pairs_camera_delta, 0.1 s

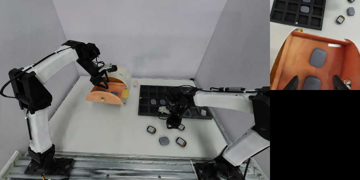R 210 193 697, -15 68 72, -43 61 -67, 66. L -162 -36 675, 52 63 58, 8 64 -77, 58. Camera 672, 2 -75 -66

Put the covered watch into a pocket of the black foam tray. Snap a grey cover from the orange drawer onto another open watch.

R: position x=-13 y=+23 z=-17 rotation rx=-1.4 ry=-9.2 rz=-6.7 | L: position x=+5 y=+15 z=+13 rotation rx=+0.3 ry=+6.3 rz=+4.9 grip=-1
